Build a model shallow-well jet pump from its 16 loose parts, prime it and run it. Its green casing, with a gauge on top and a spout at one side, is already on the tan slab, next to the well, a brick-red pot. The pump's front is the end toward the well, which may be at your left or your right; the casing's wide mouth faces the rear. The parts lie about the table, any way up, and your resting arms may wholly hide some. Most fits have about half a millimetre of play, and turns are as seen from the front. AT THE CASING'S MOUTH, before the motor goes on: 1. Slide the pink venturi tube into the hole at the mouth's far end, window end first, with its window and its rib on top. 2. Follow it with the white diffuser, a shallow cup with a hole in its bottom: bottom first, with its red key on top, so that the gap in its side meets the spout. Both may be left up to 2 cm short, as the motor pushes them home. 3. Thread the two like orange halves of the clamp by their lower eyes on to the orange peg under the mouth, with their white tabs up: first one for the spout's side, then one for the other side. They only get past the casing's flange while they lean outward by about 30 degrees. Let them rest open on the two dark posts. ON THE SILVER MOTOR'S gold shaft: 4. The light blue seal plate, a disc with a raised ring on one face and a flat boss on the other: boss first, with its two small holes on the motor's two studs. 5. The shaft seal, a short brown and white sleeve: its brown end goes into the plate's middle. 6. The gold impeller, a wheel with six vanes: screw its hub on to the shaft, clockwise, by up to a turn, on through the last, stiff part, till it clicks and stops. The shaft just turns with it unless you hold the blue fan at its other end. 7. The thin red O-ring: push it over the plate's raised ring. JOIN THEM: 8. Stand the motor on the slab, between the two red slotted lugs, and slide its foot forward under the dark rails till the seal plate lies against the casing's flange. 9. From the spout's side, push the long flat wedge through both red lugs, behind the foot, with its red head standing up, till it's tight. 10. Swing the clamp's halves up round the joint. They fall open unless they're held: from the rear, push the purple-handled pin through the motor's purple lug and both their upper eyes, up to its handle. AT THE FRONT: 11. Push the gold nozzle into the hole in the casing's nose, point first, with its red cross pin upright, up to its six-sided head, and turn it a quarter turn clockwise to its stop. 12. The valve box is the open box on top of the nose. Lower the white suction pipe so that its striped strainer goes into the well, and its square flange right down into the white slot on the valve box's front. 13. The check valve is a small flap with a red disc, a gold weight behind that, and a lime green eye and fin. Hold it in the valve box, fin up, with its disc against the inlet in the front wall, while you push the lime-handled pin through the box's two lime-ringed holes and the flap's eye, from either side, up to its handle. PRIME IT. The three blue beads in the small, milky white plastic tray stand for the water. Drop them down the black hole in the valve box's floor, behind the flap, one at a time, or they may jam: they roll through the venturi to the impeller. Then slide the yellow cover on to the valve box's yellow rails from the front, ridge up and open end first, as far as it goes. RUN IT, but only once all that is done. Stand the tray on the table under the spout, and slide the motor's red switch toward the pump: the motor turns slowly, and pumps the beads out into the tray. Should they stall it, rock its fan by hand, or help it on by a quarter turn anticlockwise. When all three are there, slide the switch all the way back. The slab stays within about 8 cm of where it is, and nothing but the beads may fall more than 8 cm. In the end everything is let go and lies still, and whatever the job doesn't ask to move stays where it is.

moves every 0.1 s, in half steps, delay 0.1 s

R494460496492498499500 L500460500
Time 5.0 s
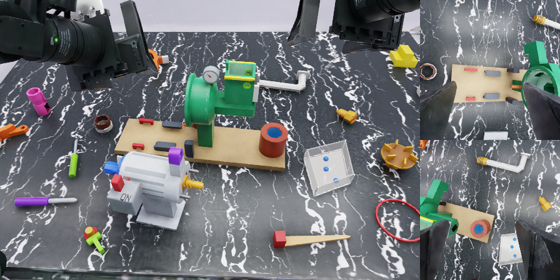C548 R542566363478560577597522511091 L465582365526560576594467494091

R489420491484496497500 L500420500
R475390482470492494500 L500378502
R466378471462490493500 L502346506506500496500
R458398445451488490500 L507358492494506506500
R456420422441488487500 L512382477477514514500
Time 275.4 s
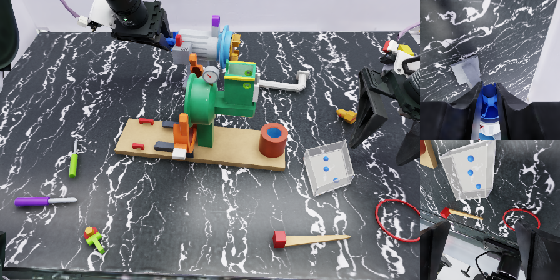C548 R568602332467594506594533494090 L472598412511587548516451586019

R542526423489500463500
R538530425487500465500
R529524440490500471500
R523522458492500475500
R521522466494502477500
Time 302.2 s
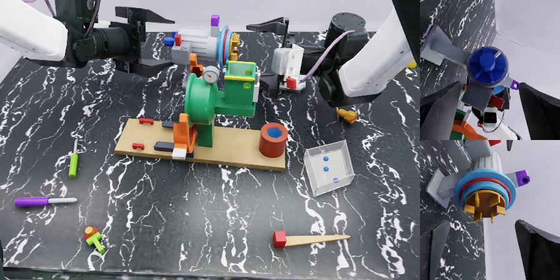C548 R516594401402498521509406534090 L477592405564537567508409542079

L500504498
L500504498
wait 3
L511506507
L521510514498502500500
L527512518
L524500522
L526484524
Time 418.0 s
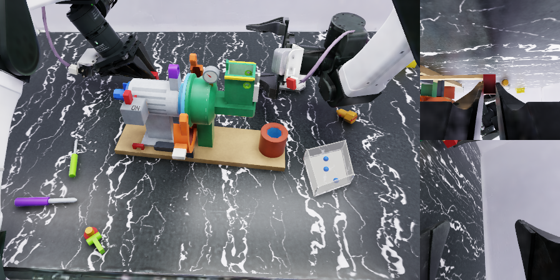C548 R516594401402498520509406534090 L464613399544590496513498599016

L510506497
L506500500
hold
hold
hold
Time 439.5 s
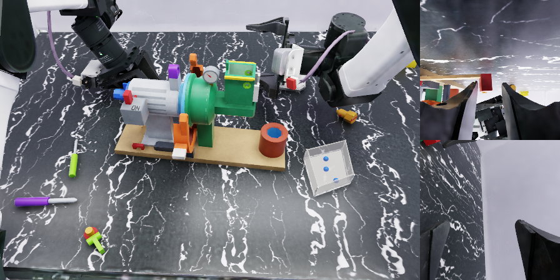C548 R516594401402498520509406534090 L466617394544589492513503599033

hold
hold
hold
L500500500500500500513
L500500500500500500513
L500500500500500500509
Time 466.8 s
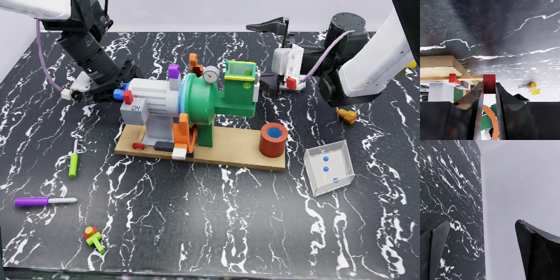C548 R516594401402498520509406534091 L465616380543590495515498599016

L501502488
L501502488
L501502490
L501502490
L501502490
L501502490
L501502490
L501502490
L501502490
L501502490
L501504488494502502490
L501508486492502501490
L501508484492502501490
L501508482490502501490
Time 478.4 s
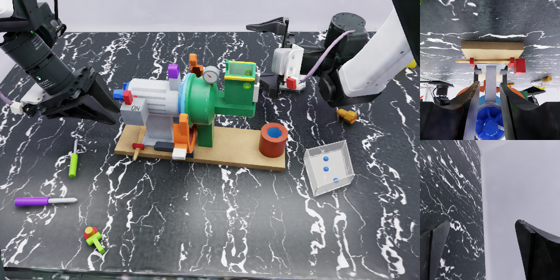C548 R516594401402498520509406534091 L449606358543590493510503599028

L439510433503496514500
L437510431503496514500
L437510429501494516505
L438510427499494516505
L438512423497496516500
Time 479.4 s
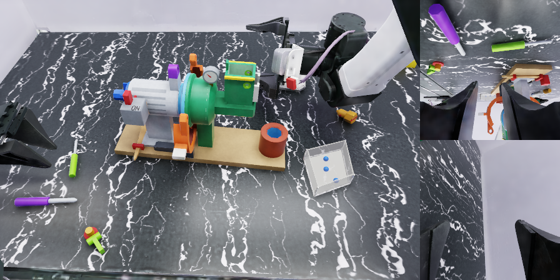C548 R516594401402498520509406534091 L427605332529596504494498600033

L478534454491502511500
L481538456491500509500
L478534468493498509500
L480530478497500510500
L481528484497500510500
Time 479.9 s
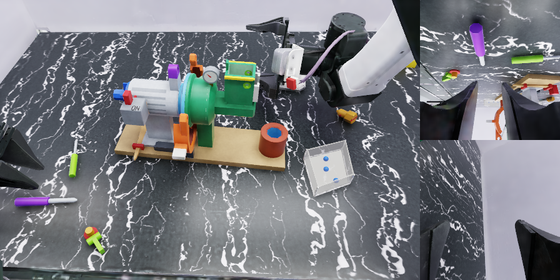C548 R516594401402498520509406534091 L425608325526597502492500600033

L483528485497500508500
L483526485497500508500
L481526484495500508500
L485524487495502508500
L487520491496502506500
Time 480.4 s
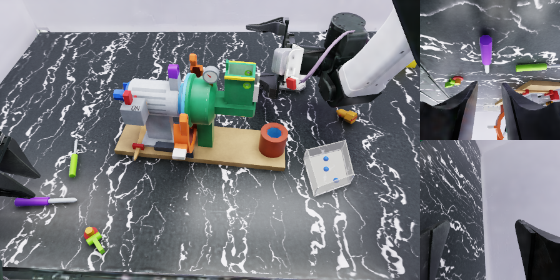C548 R516594401402498520509406534091 L423610323524597503490500599033

L490518495496502506500
L490516495496502504500
L492516495496502504500
L492514495
L494514496
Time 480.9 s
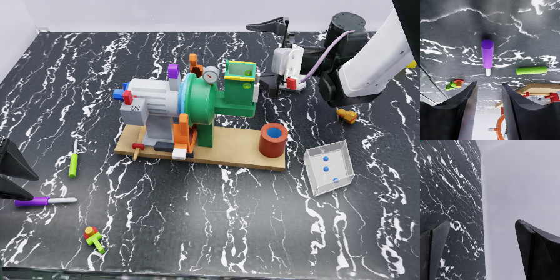C548 R516594401402498520509406534091 L422611323522597503490499600033

L496510498
L498508498
L500504498
hold
hold
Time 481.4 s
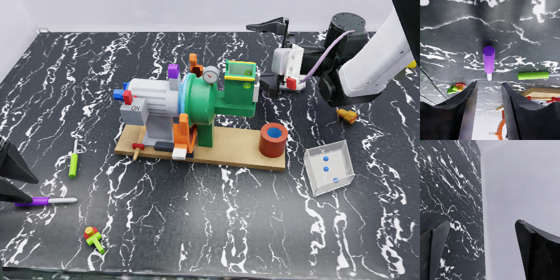C548 R516594401402498520509406534091 L422612322521598501491501600033

hold
L500514500500500502500
L498524500500502506500
L498530500502502506500
L498526504502500506500
L499522508504500504500
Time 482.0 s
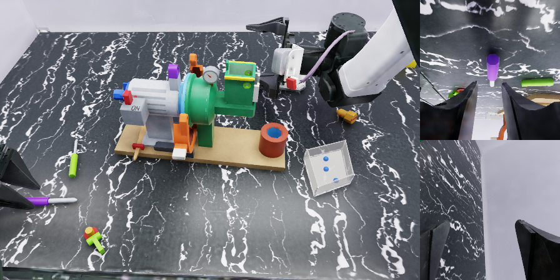C548 R516594401402498520509406534091 L422616321520598500491502600033

L501520510
L503520508
L503518508
L503516508
L503512508
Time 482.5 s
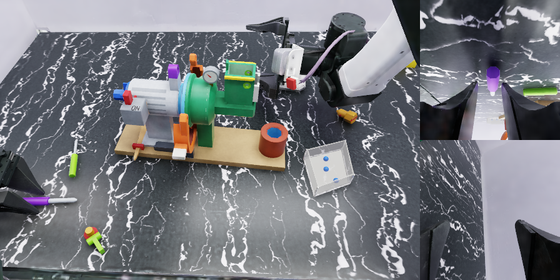C548 R516594401402498520509406534091 L422620321519598500492501600033

L501506508
L501502508
L502500506
L502500506
L502500504
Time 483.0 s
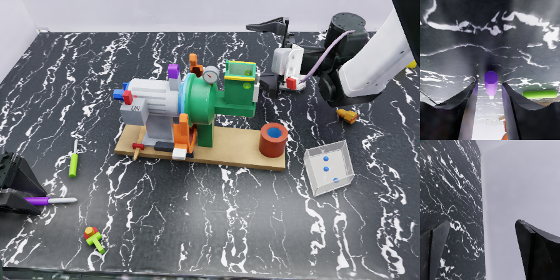C548 R516594401402498520509406534091 L422621322519598501492500600033

L502500504
hold
L500500502500500500467
L500498502500500500467
L500498500500500500478
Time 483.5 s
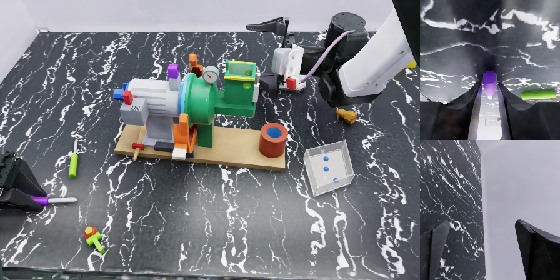C548 R516594401402498520509406534091 L422621322519598501491501600018

L500498500500500500487
L500498500500500500487
L500498500500500500487
L500486500
L500474500
L500462500
L500450504
L498456506
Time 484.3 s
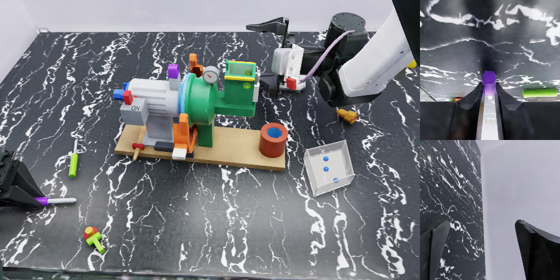C548 R516594401402498520509406534091 L422619322519598500491502600014

L500470502
L502482498
L502486498
L500486502
L498488504
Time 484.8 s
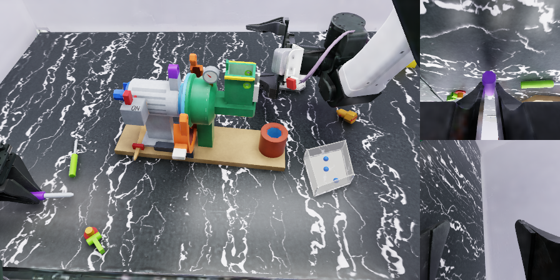C548 R516594401402498520509406534091 L422616322519598500491502600014

L498488504
L498490504
L500494502
hold
hold
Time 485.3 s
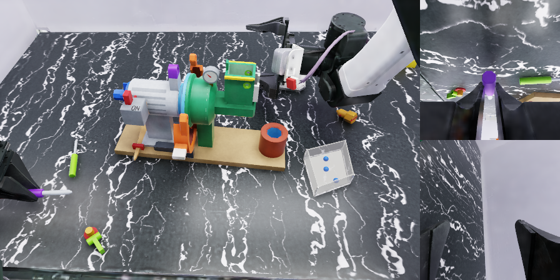C548 R516594401402498520509406534091 L422615322519598501491501600014

hold
L507462513504504500490
L514422525508506499490
L527390544510510497490
L540382551510510495490
L556392551505510490490
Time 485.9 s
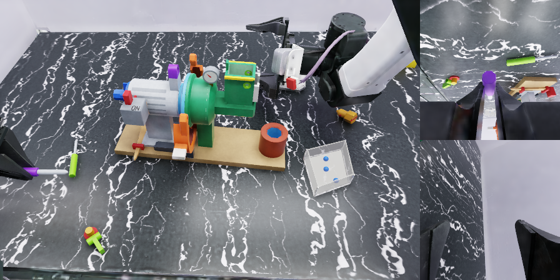C548 R516594401402498520509406534091 L423600330515598508497492600014

L566402549501508486490
L570412558501506486490
L571418564501504486490
L575426570503506486490
L578428576503506486490
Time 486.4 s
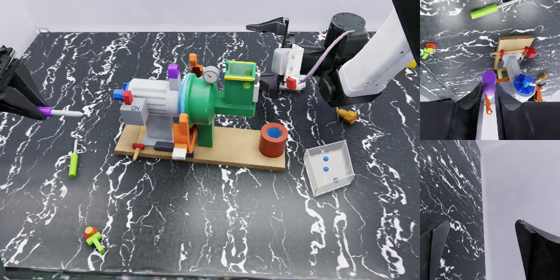C548 R516594401402498520509406534091 L435580343519597513506485599014

L577446572503506488490
L575462568505506488490
L570476558503504488490
L568498550505504490490
L566512547505504490490
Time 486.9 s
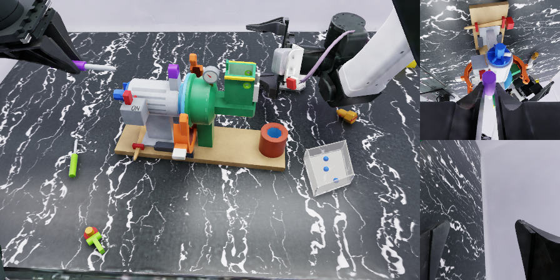C548 R516594401402498520509406534091 L448572355524596516512481597014

L563524541507504491490
L555524542509502491490
L539522539509500493490
L536524529505500492490
L532528521502500494490
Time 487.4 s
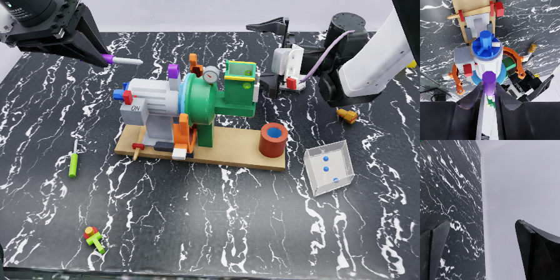C548 R516594401402498520509406534091 L456573359526595519514477596014

L531532514
L531532512
L527528512
L527528512
L525528512
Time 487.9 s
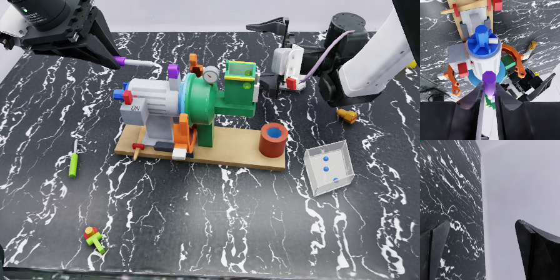C548 R516594401402498520509406534091 L461574359527594519514476596014

L519528512
L513526513
L509524513
L507524513
L507524511
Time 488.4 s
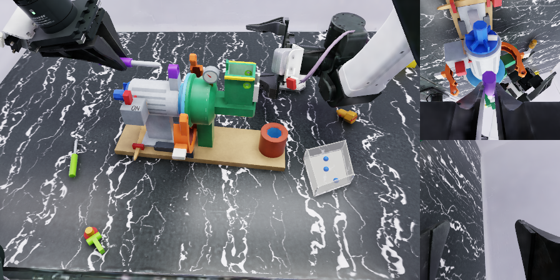C548 R516594401402498520509406534091 L462575359528594519513476596014

L507524511
L505522510
L503512508
L502504506
hold
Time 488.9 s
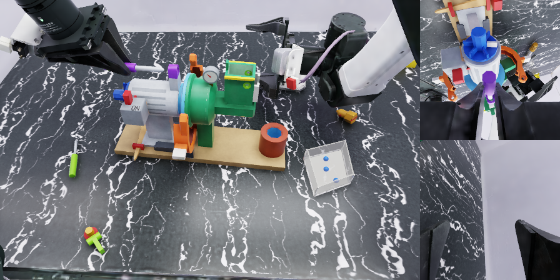C548 R516594401402498520509406534091 L463578360528594519513477596014

hold
hold
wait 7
R492500493484498501494
R485502489468498501494
R481502484454498500489
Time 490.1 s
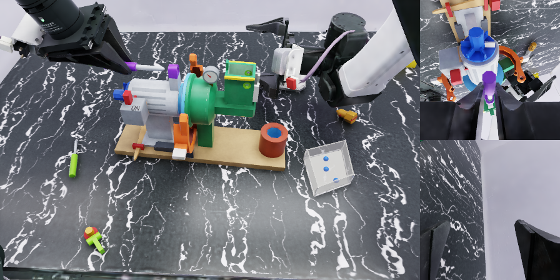C548 R516595401402499520509408537085 L463578361528594519513476596014

R483494483446498502493
R481486480444496502489
R481484480442498503493
R483490481438498501489
R485492483438498501494
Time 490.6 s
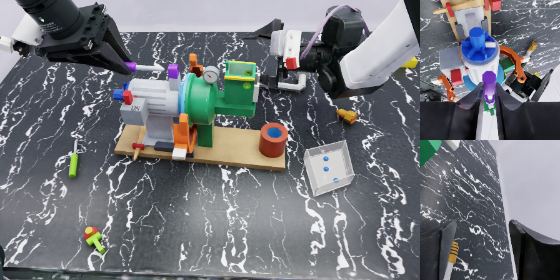C548 R514596398402504519509424564071 L463578361528594519513477596014

R485486485438498501490
R485478489442498503493
R485472491444498504489
R483470489444498504493
R481470484444496504489
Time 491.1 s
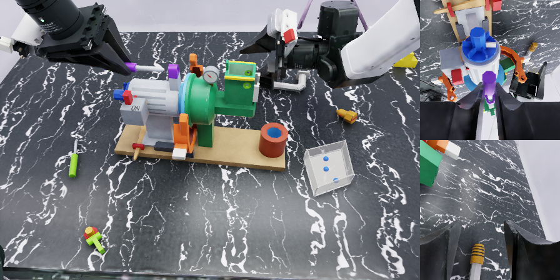C548 R513599396402510517510452587055 L463578360528594519513477596014

R481468482444496504493
R481466482444494504489
R483466483444494504493
R483464481443494506489
R484468479443494506493
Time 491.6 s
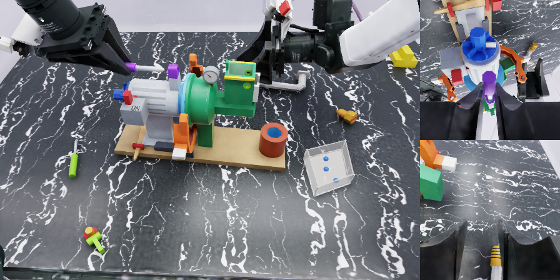C548 R512599395402514514511480597042 L463578360528594519513477596014

R482472476441492505489
R482474478441492505493
R482478478441492505490
R482488476439492505494
R484498477438492503493
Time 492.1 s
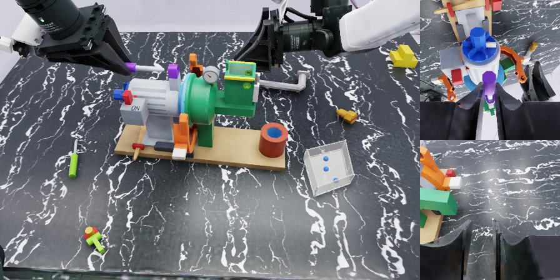C548 R510594393402515509511515598025 L463578360528594519513477596014

R484504477436490503500
R484510477434490503500
R484512475433492505500
R484512475433492505500
R482508476433492505500
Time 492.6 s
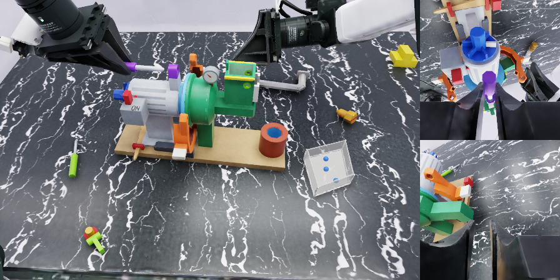C548 R508594391401516503510548587022 L463578360528594519513477596014

R481502480435490505500
R481500480437490505500
R484500479437490505500
R484500479437492505500
R483500481437492505500
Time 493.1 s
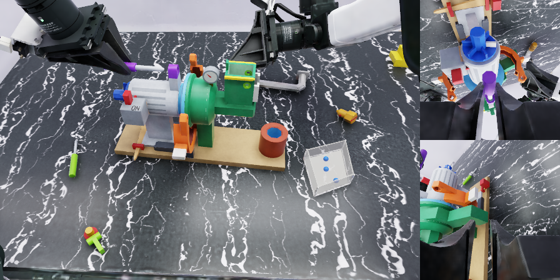C548 R507594388401514497509576565022 L463578360528594519513477596014

R481496484439492505500
R479494486443490506500
R479492488445490506500
R477492488445490508500
R477492490445492508500
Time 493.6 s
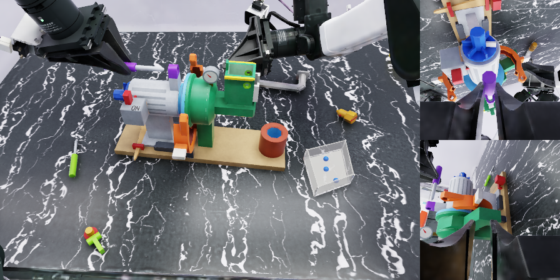C548 R504595387401511493507593536022 L463578360528594519513477596014

R483494491461492505500
R489496491478492504500
R493496491492494503500
R494498494498494502500
R494504494
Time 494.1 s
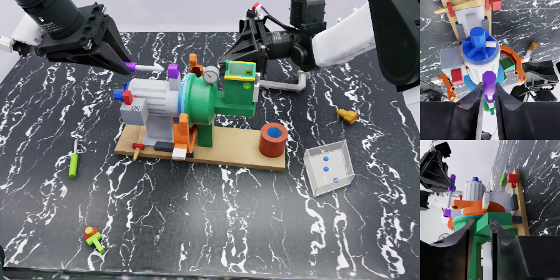C548 R502593386401506490505599517022 L463578360528594519513477596014

R496508494
R496508494
R496506496
R496504500
hold
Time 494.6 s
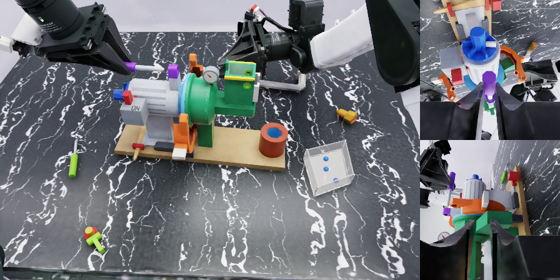C548 R502594385401506487504599516022 L463578360528594519513477596014

hold
hold
hold
hold
hold
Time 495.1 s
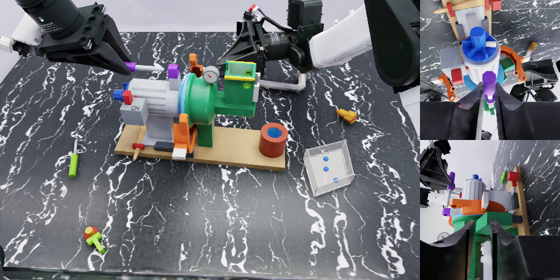C548 R502594385401506487504599516022 L463578360528594519513477596014

L504500500
L506500500
L510500499
L512500499
L512500499
L512500501
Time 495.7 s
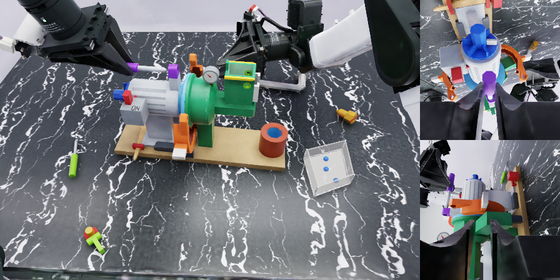C548 R502594385401506487504599516022 L465578360528594519514477596014

L510500503
L510500503
L512500503
L514500503
L516500503
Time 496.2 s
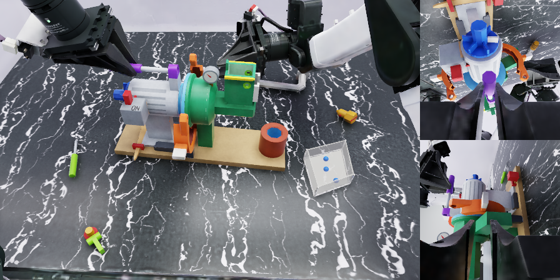C548 R502594385401506487504599516022 L466578360528594519513477597014

L516500501
L514500501
L510502501
L508502501
L506502500
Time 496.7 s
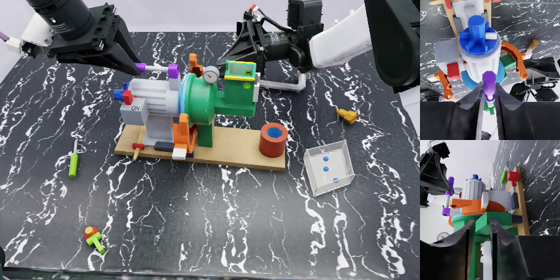C548 R502594385401506487504599516022 L467578360528594520512476596014

L506502500
L504502500
L504502500
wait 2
R496500500
R490500499
R484500499
R480500498
R476502498
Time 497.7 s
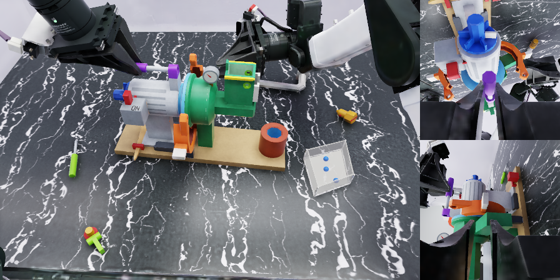C548 R501594385401506487504599517022 L468578360528594520513476596014

R476502498
R476504500
R478508500
R478510500
R478510500
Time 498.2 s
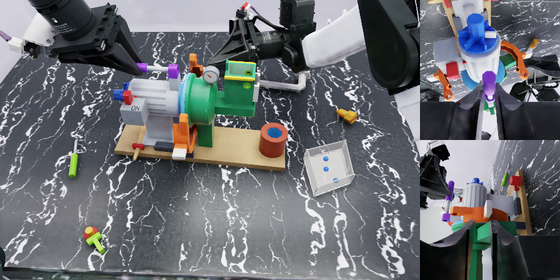C548 R497593385401506487504598517022 L468578360528594520513476596014

R478510500
R478508500
R484508501
R488508501
R494508502
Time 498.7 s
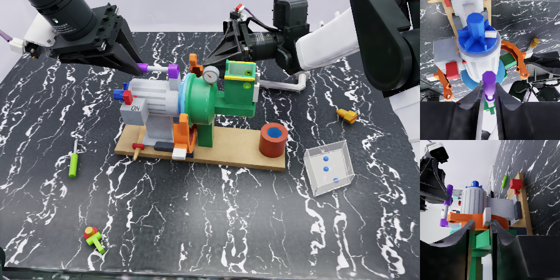C548 R494593384401506487504598517022 L468578360528594519513476596014

R496508502
R496508502
R496508502
R496508502
R496504500
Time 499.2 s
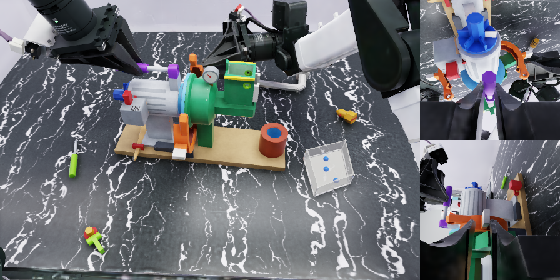C548 R494594385401506487504599517022 L468578360528594519513476596014

hold
hold
hold
hold
hold
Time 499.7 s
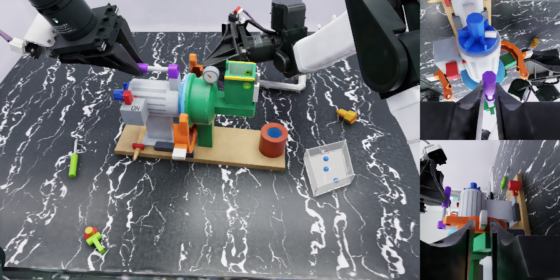C548 R493594385401506487504599516022 L468578360528594519513476596014

R502498500502500502478
R502498500502498502478
R508492497506498498487
R514490495512498495492
R517482491519498491492
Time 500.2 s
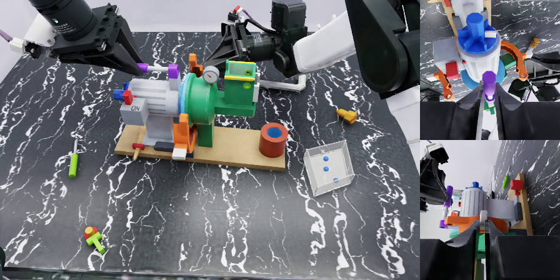C548 R493594384401506487504599514009 L468578360528594519513476596014

R519472485529496492492
R516466477535494495492
R514464473534494497492
R510466471532496497492
R506468470530496496492
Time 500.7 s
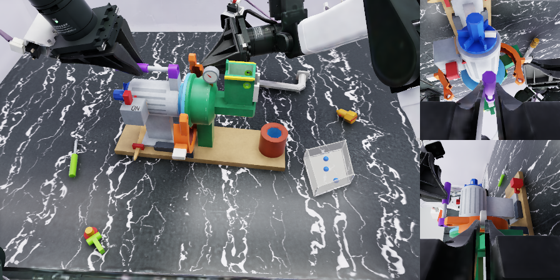C548 R493591383402512486508596526009 L468578360528594519513476596014

R502468470528498496492
R498470470526500496492
R500472472524500496492
R500472474522502498492
R500478478518500497492
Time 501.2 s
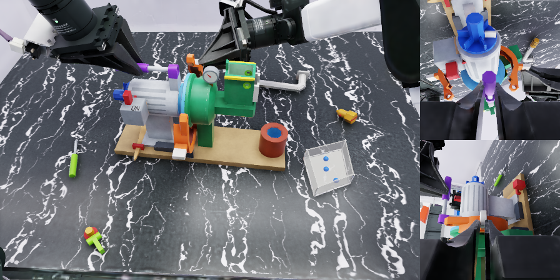C548 R493587380402515487509591540009 L468578360528594519513476596014

R501482482512502499492
R503486486508500499492
R505488486506500498492
R505488486506500498492
R505488488506500498492
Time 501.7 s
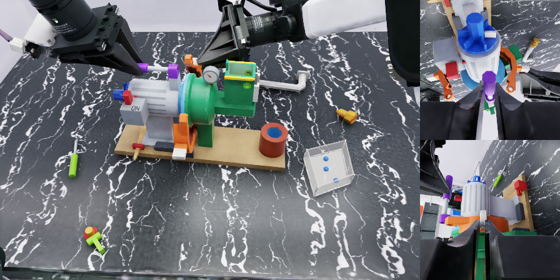C548 R492586379402516488509590543009 L468578360528594519513476596014

R505490488
R505494490
R502496494
R502498496
hold
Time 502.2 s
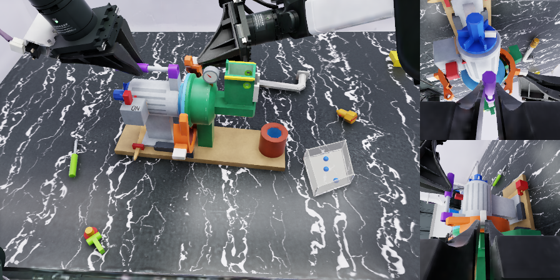C548 R493584377402517489510588546008 L468578360528594519513476596014

hold
R502498496500500500493
R500498494
R499496490504502500493
R499494490506502498493
R497494490510502499493
R497494490510500499493
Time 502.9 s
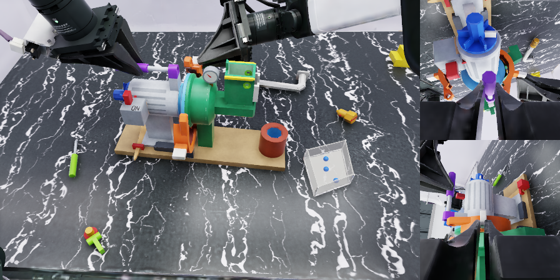C548 R493583376402518490511587548008 L468578360528594519513476596014

R497496490510500499493
R497496490510500499493
R497494490510500499493
R497496490510500499493
R497498492506500498493
